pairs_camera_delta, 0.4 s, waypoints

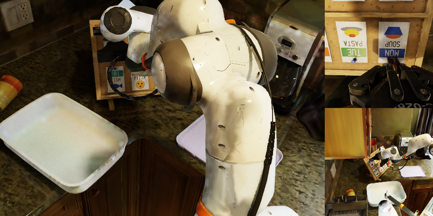R -175 -264 1156, -20 -14 97, -98 10 -18, 8. Camera 837, 8 -73 -68

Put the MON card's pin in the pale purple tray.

position x=+4 y=+5 z=-15 rotation rx=+0.2 ry=+0.4 rz=+0.4 grip=-8
